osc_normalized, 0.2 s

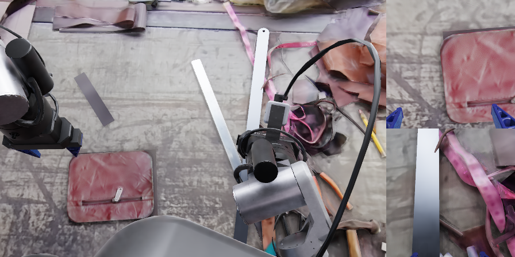R 456 -43 60, 66 14 -73, 21 -98 0, 51. L 233 345 115, -4 -2 -100, 40 -92 0, 75. Camera 129 1 861, 33 13 -94, 37 -93 0

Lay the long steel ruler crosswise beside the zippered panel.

[0.007, 0.084, -0.079, -0.008, 0.031, 0.010, 0.02, 0.080, 0.086, 0.054, 0.002, -0.003, 0.004, -0.45]
